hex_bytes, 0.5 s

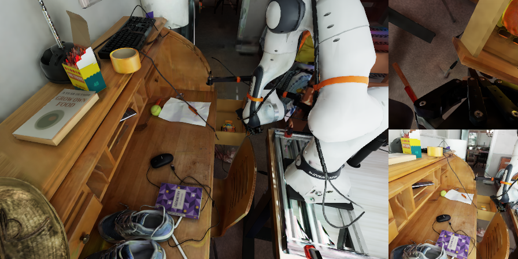R 337 808 757, 6 99 11, -31 -9 95, 0. Camera 925, 0 72 69, 100 0 0

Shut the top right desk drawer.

AC28EE8177D1A05967FFF
